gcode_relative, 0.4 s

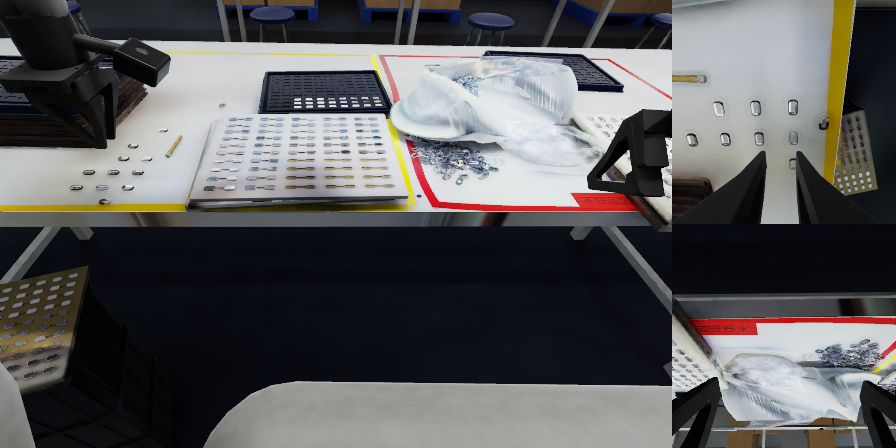R 321 -246 107, 56 3 -83, -1 100 3, 89. L 430 348 78, 1 0 -100, -100 1 -1, 19. Base. Camera 62 59 302, 70 -1 -71, 0 -100 2

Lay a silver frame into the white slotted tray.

T1 G91 G1 X0.0 Y0.0 Z0.0 A0.0 B0.0 C0.0 S89.1
T2 G91 G1 X0.0 Y0.0 Z0.0 A0.0 B0.0 C0.0 S19.7
M100 (base) 17.3 -9.1 0.0
